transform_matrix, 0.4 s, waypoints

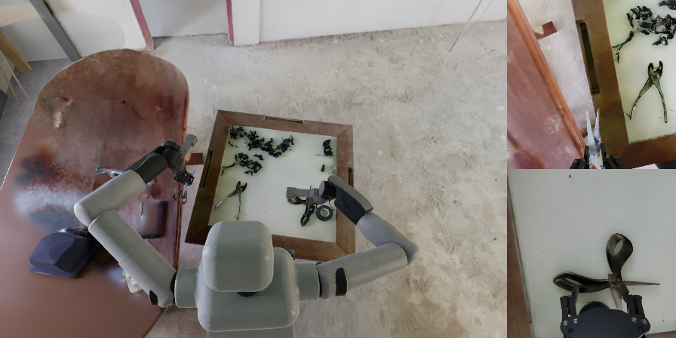R 375 -288 53, 11 15 -98, 97 -24 7, 69. L 465 256 174, 3 -2 -100, -35 -94 0, 18. Camera -99 -10 1314, 48 -2 -88, -5 -100 0
right matrix: 0.222 0.969 0.110 0.375 0.960 -0.237 0.148 -0.288 0.169 0.072 -0.983 0.053; gripper: 0.069
left matrix: 0.936 -0.350 0.033 0.465 -0.349 -0.937 -0.017 0.256 0.037 0.004 -0.999 0.174; gripper: 0.018

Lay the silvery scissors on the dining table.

right matrix: 0.072 0.994 0.084 0.383 0.988 -0.082 0.129 -0.291 0.135 0.074 -0.988 0.051; gripper: 0.070
left matrix: 0.971 -0.241 0.009 0.474 -0.241 -0.971 -0.001 0.319 0.009 -0.002 -1.000 0.170; gripper: 0.000
